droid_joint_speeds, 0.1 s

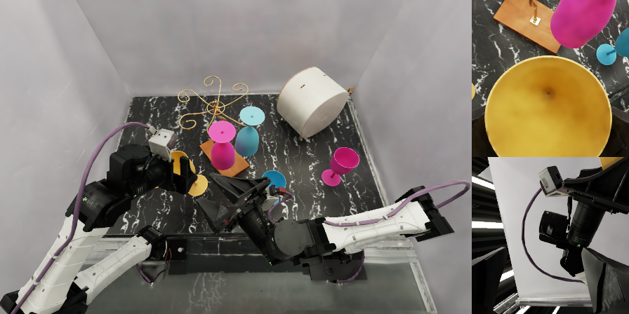R joints 101 70 55 24 62 108, 61 75 400, 77 63 8, -22 39 -89, 88. L joints -33 42 62 -54 1 -11, 175 180 269, 70 -45 -56, -44 -88 17, 81. Camera -125 10 852, 51 2 -86, 0 -100 -3

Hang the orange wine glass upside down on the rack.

[0.00, 0.00, 0.00, 0.00, 0.00, 0.00, 0.00, 0.16, 0.47, 1.27, -0.65, 0.28, -0.82, 0.21]
